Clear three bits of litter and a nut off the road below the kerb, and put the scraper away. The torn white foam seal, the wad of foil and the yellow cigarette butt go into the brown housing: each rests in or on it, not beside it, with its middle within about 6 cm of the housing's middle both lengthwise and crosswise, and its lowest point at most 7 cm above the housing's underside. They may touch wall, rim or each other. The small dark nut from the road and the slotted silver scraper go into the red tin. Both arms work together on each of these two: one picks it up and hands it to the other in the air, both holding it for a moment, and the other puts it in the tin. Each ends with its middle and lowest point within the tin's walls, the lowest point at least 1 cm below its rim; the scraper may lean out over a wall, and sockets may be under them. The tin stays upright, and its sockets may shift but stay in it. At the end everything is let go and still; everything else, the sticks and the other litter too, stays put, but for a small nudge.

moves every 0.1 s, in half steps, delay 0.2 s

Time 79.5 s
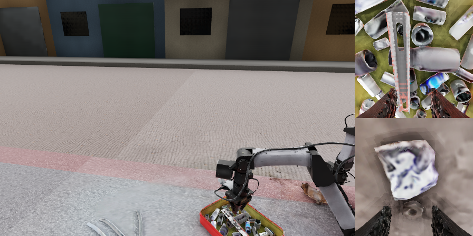C521 R741738516500600500484500599039 L559671420500600498584502555033

L524464505
L516468506
L513468506
L510468506
L510468506
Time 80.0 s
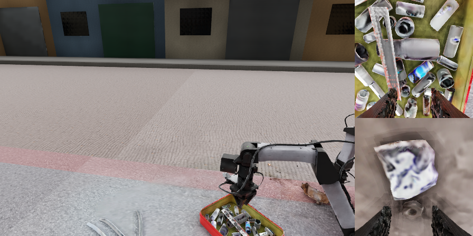C521 R741738516500600500484500599039 L564665421501600497585501552033

L509474508
L510482506
L507490504
hold
hold
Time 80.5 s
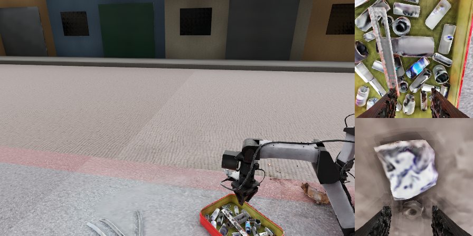C521 R741738516500600500484500599039 L566661422501600498586500551033

hold
L497502500
L496502499
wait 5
R498502499
R500506500
R500508500
R499510502
R499510502
R497510503
